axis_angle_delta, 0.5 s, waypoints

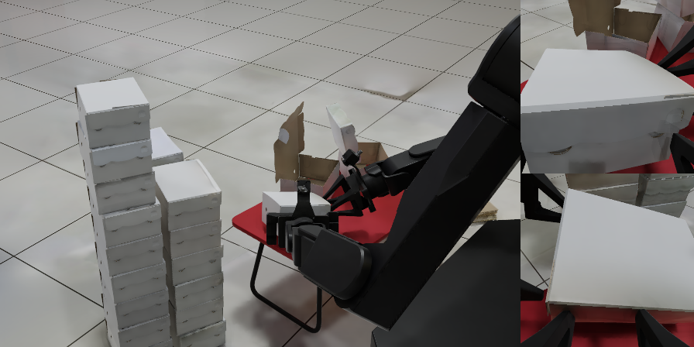R 449 26 82, 56 73 -39, 79 -61 0, 44. L 456 118 83, 63 -69 -35, -74 -67 -1, 100. Camera -272 1057 871, 58 -65 -49, -75 -66 -1

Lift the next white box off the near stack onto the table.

right position: -0.3 0.7 -0.3; rotation: 0.88 -0.19 0.44 1.2; gripper: 4.4
left position: -0.5 -0.8 -0.9; rotation: -0.40 0.28 -0.87 1.1
